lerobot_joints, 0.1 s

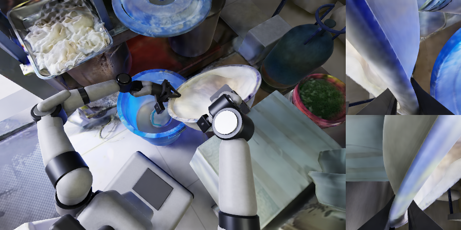R joints -124 30 -89 -75 -7 -30 -73, 499 -97 804, 50 -31 -81, 39 91 -10, 13. L joints -53 66 -57 -98 -12 -34 -13, 506 128 589, 45 -77 -44, -40 26 -88, 15. Camera 216 -51 1324, 26 19 -95, 58 -81 0
{"right_j1.pos": -123.7, "right_j2.pos": 30.3, "right_j3.pos": -88.6, "right_j4.pos": -75.4, "right_j5.pos": -7.1, "right_j6.pos": -30.4, "right_j7.pos": -72.5, "right_grip.pos": 14, "left_j1.pos": -53.4, "left_j2.pos": 66.2, "left_j3.pos": -56.8, "left_j4.pos": -97.8, "left_j5.pos": -12.4, "left_j6.pos": -34.1, "left_j7.pos": -13.0, "left_grip.pos": 17}

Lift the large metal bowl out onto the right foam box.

{"right_j1.pos": -124.4, "right_j2.pos": 33.2, "right_j3.pos": -89.0, "right_j4.pos": -76.3, "right_j5.pos": -6.2, "right_j6.pos": -29.2, "right_j7.pos": -71.4, "right_grip.pos": 0, "left_j1.pos": -56.0, "left_j2.pos": 63.4, "left_j3.pos": -54.6, "left_j4.pos": -94.9, "left_j5.pos": -12.8, "left_j6.pos": -35.8, "left_j7.pos": -16.9, "left_grip.pos": 0}
